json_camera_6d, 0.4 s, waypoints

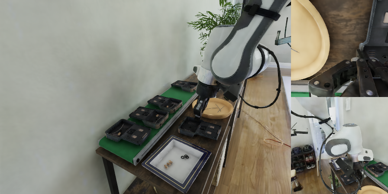R 213 86 643, -8 85 51, -57 38 -73, 3. Camera 390, -7 -91 -42
{"arm": {"position": [0.213, 0.086, 0.643], "rotation": [0.817, 0.354, -0.456, -0.571, 0.380, -0.728], "gripper": 0.003}}

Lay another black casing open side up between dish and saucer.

{"arm": {"position": [0.209, 0.083, 0.648], "rotation": [0.819, 0.355, -0.450, -0.567, 0.377, -0.733], "gripper": 0.000}}
